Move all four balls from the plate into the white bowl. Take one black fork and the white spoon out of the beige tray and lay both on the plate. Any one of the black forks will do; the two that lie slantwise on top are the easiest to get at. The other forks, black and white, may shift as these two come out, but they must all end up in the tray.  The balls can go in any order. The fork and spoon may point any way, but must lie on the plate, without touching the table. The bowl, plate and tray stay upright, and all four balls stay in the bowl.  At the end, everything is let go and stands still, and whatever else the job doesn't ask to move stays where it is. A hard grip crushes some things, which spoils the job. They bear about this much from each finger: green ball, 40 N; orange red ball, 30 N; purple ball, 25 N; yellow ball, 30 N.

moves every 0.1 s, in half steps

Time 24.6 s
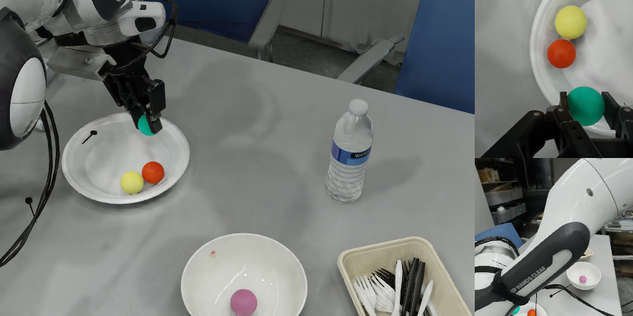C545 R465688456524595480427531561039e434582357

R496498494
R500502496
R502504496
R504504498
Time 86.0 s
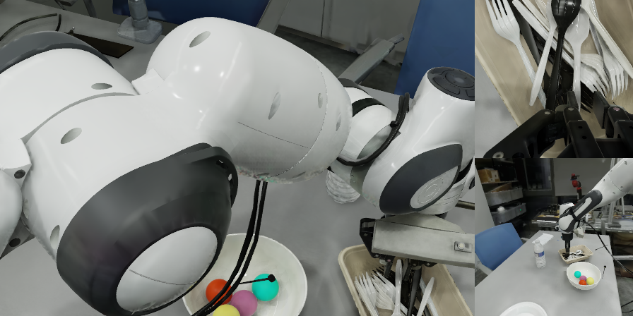C545 R561697386498600499402498519023e478575324

R515526513
R513528509
R511528509
R513522509
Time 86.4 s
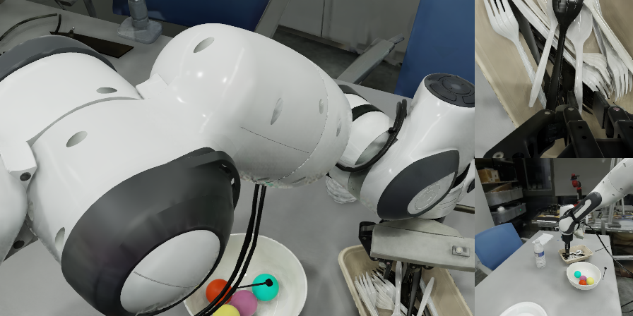C545 R561699387499600499402499519023e478576324

R513516509
R513512509502500498477
R513510509502500498477
R513510509502500498480
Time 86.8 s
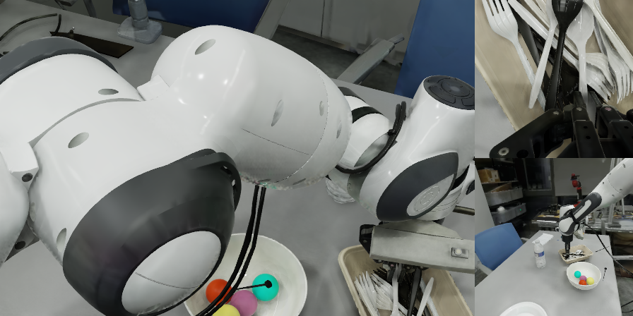C545 R561700387499600499402499519010e478577324

R513510509502500498490
R513510509502500498492
R511510507500500498492
R508508505500500498492
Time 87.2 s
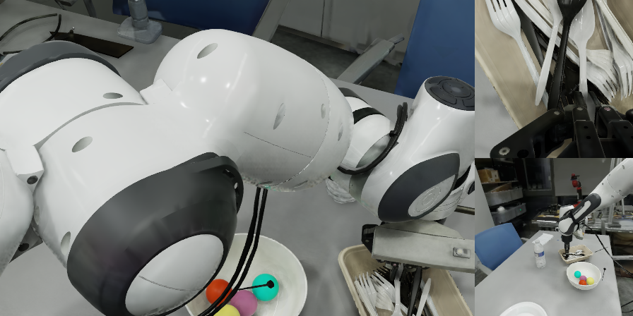C545 R562700387499600500402499519009e479577325

R504506504
R502504502
hold
hold
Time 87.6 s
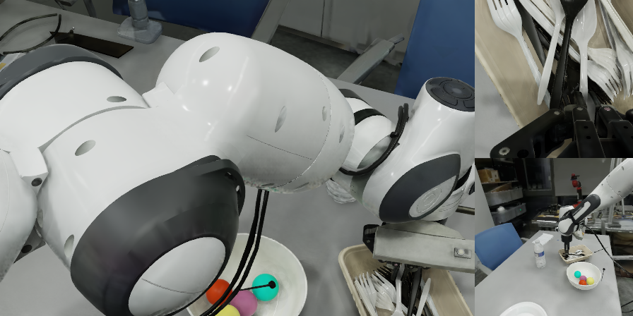C545 R563701388499600500402499519009e479578325

R499496510
R500490520
R498480526
R496472528
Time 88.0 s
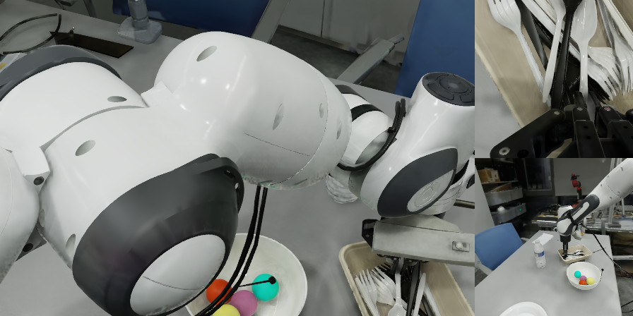C545 R563700391501600501402500518009e479579326

R497448518
R496428506
R496412496496504502492
R491402487496506504492
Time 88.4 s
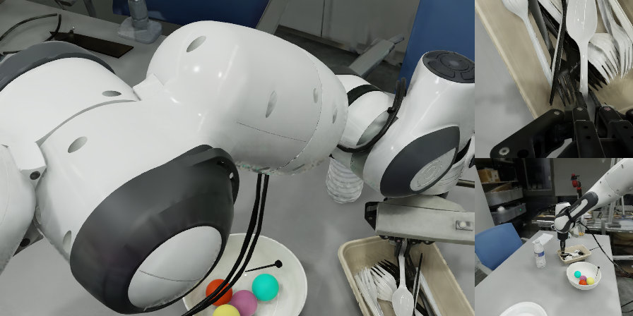C545 R564695395502600502401502516009e478579327

R487412483496506504492
R482424481494506504492
R480448479494506506492
R478466480494506506492
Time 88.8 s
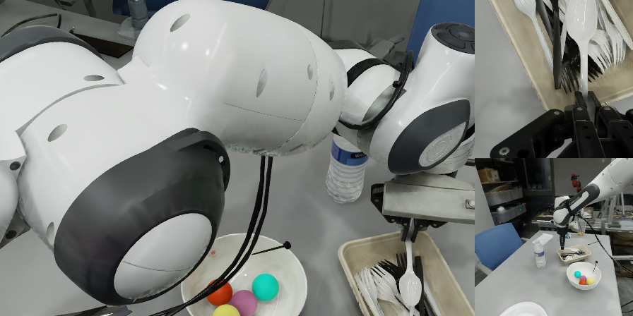C545 R565686395502600501401502517009e476575326

R478476480496504506492
R480478481496504504492
R480478481496504504492
R480478481496504504492
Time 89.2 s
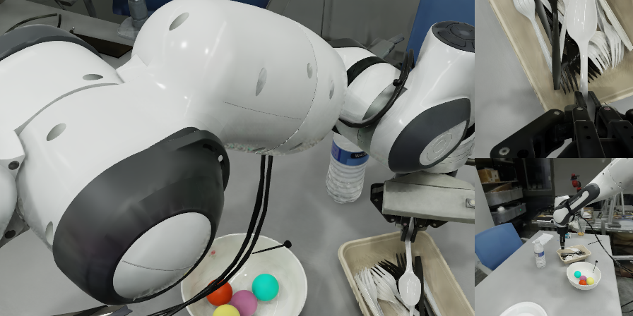C545 R565686395502600501401501517009e476574326

R481480483496504504492
R485482485
R489488489
R493496492
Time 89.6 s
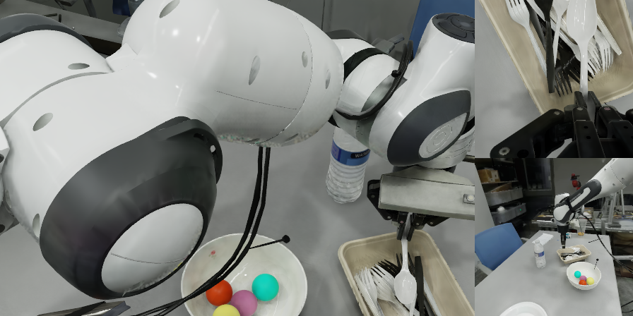C545 R563683393500600499402500518009e475572325

R498502496
R502504498
R504504502
R506504504
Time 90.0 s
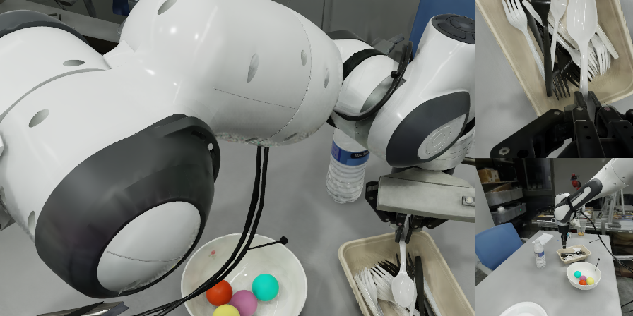C545 R562683392500600499402500518009e475571324

R506502506
R504502506
R504502506
R504502506
R504502506
R506502506
R506502504
R506502504
R506502504
R504504504
R504504502
R504504502
R502504502
hold
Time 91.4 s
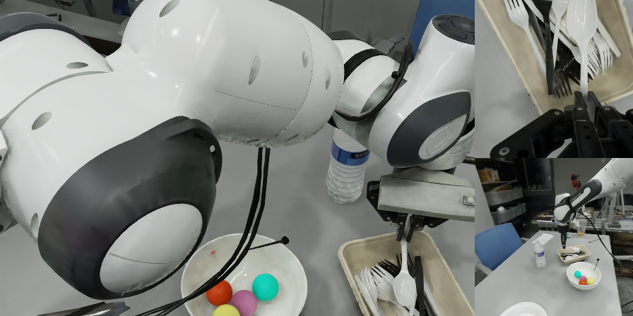C545 R563683393500600500402500518009e475571325

hold
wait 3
R487492507500502500492
R475486514
R447472534498506500492
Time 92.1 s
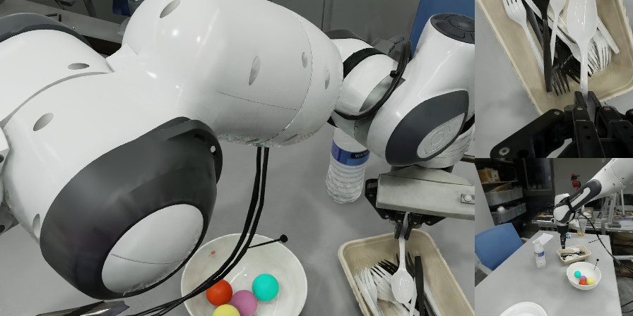C545 R562683394500600500402500518009e475571325

R420458548496510500492
R382452561496514500492
R351448564494516500492
R330458558492516503492
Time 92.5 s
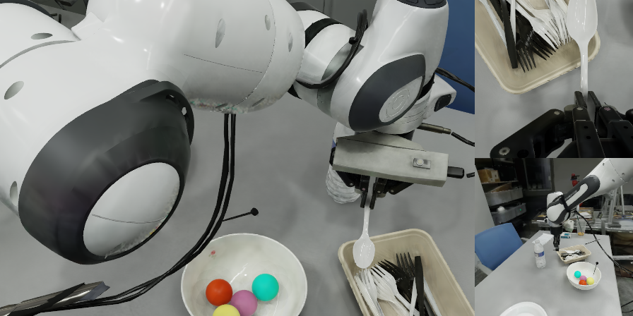C545 R548679407499600501403499523009e469568329

R323470548492518503492
R325480544492518501492
R331486541492518501492
R337490547492518499492
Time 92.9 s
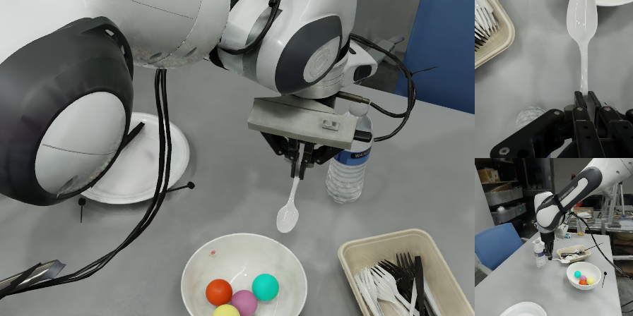C545 R523677419498600498405498530009e459562333

R341490551492518499492
R346488558494518498492
R351488564494518498492
R357488569494518498492
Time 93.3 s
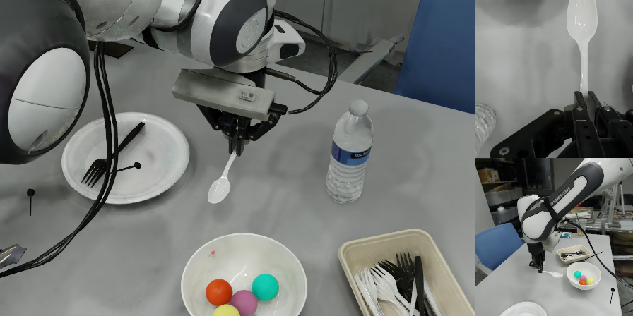C545 R502677431497600497407499536009e452560337

R361488573492520501492
R370488582492520501492
R375492592490520501492
R385504599490518501492
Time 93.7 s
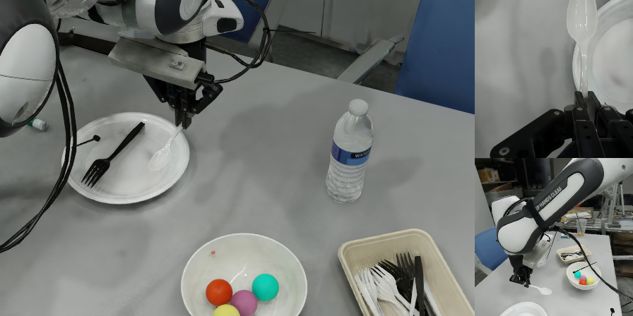C545 R478675446497600496410499544009e444563344

R392516603490518501492
R414554585492514501492
R435588565494512500492
R463618535494508500492
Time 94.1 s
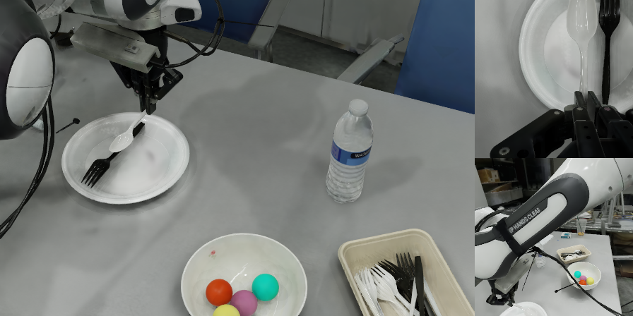C545 R465679458496600495413499549009e439572352

R485634513494506500492
R498616504
R504594502
R502560502
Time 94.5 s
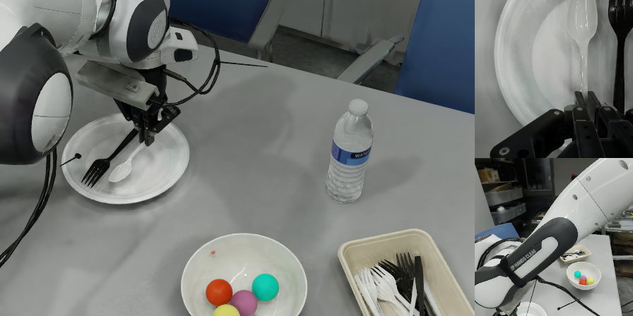C545 R462700459494600492413499550009e440584357

R502536504
R502514504
R502504504
hold
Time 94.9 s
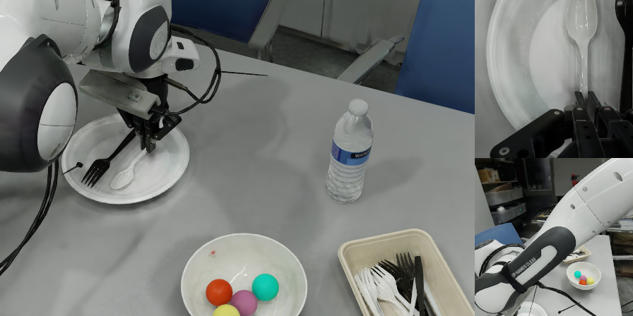C545 R462703459494600493414498550009e440587358

hold
hold
hold
hold
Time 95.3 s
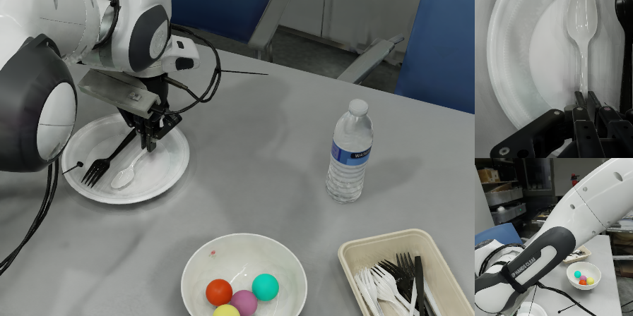C545 R462703459495600493414499551009e440587358

R500500498498502496516
R500500498500500498516
R500500498500500498515
R500500498500500500506
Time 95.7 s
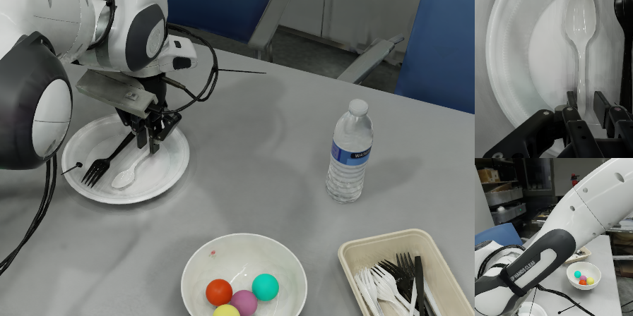C545 R462703459496600492414501551025e439587358

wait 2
R500480498
R500462500
R503422492
R505386482
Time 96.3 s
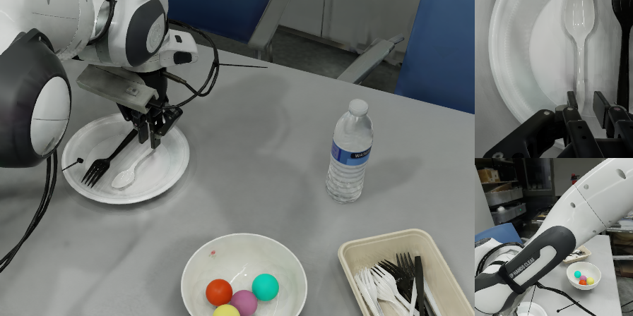C545 R463699461497600494414501551024e439585357

R507378455
R504386429
R500418422494500504500
R496446420494500504500
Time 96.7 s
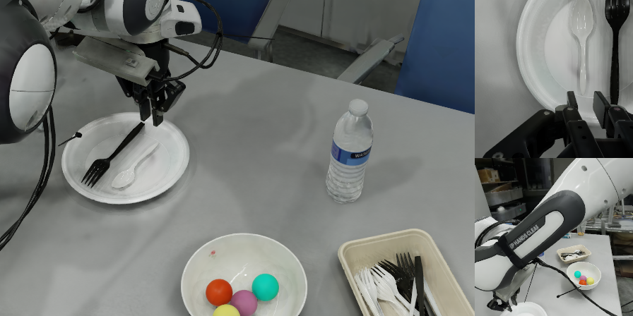C545 R466685458498600494415501552024e438575353

R491472437494498504500
R488486453496498504500
R487492467498496504500
R488492475
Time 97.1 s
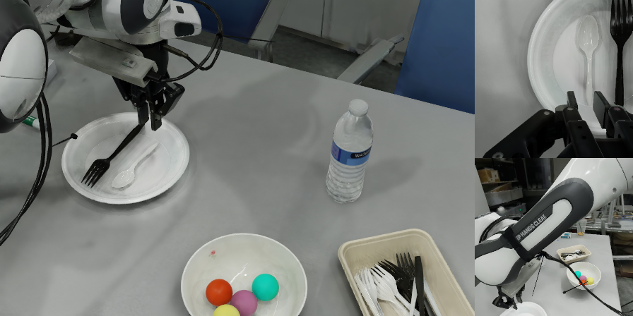C545 R465683453498600492415502552024e438570351

R490492481
R491490485
R493490487
R493492489
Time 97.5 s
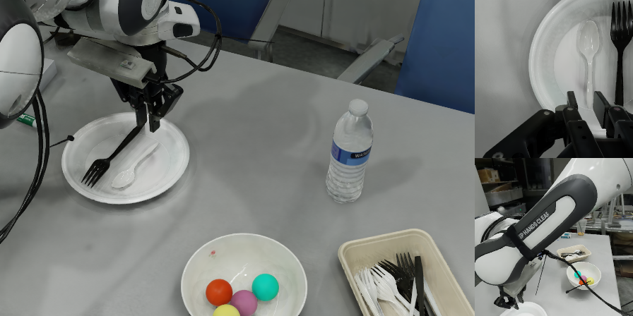C545 R465682451497600492414502551024e438568350

R495496492
R496500498
R496502502
R498504504
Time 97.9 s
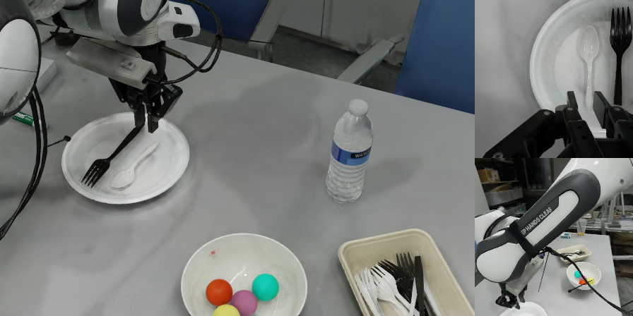C545 R464681450496600492414501551024e438567349

R498502504
R500502504
R500502504
R502502504
R502502504
R502502504
R500502504
R500502504
R500502504
R500502504
R500502504
R500502504
R500502504
R500502504
R500502504
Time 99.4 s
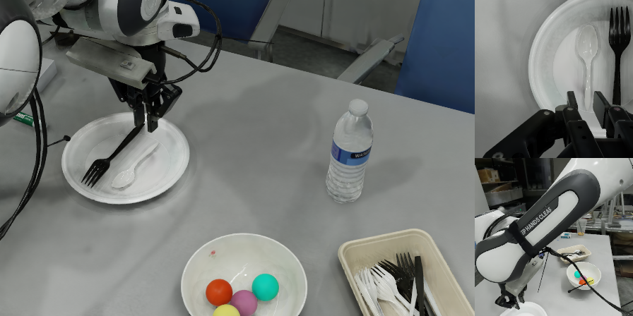C545 R464682450496600493414500551024e438567349

hold
hold
hold
hold
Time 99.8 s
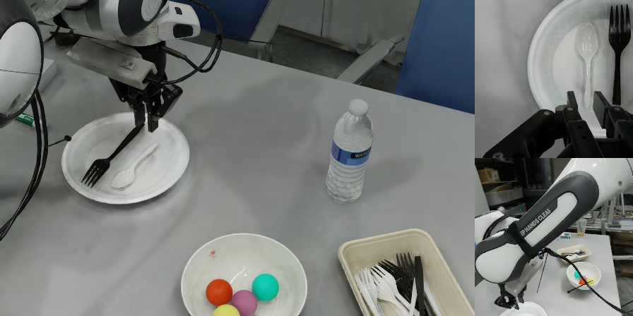C545 R464682451496600493414500551024e438568349

hold
hold
hold
hold
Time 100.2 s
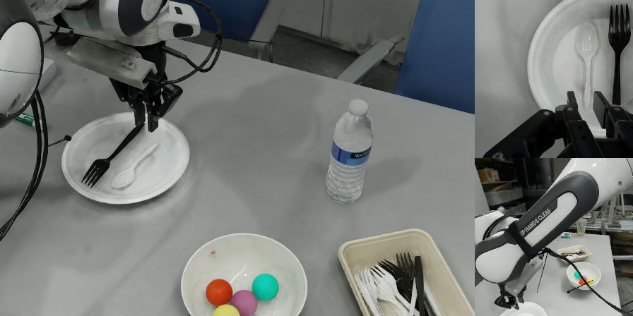C545 R464682451496600493414500551024e438568349

done
